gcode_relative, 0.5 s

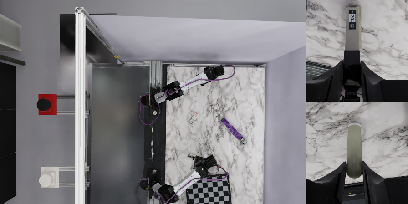R 300 -104 116, 20 -5 -98, -22 -97 1, 28. L 307 444 119, 3 0 -100, 48 -88 1, 28. Camera 52 286 1995, -3 0 -100, 100 1 -3

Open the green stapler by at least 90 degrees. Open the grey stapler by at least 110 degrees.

T1 G91 G1 X-0.6 Y-0.5 Z0.2 A-0.1 B0.0 C-0.2 S16.4
T2 G91 G1 X0.0 Y0.0 Z-0.6 A-0.1 B-0.2 C-0.1 S15.1
